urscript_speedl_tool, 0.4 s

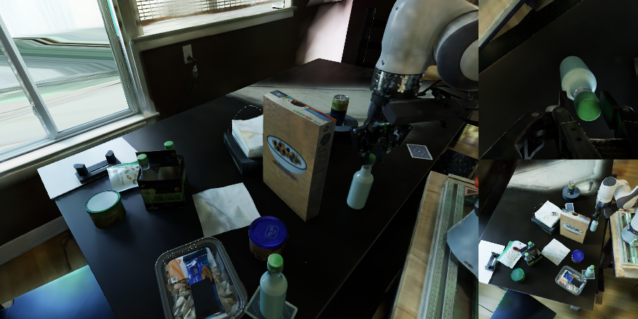R 309 387 519, 0 100 -1, -99 0 -16, 39. Camera 545, -2 59 81, 100 4 0

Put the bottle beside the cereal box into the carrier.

speedl(in_tool([0.000, 0.000, -0.001, 0.00, 0.00, 0.00]), a=5)
rq_move(255)
